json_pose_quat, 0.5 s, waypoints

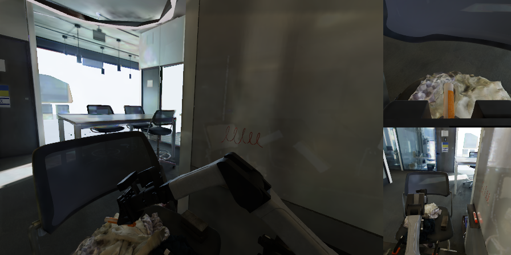R 626 173 92, 74 46 -50, 52 -85 0, 14. Camera 119 418 537, 62 -77 -15, -77 -63 5
{"arm": {"position": [0.626, 0.173, 0.092], "rotation": [0.138, -0.833, -0.234, -0.481], "gripper": 0.014}}

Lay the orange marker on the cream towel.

{"arm": {"position": [0.624, 0.177, 0.052], "rotation": [0.132, -0.842, -0.232, -0.468], "gripper": 0.000}}
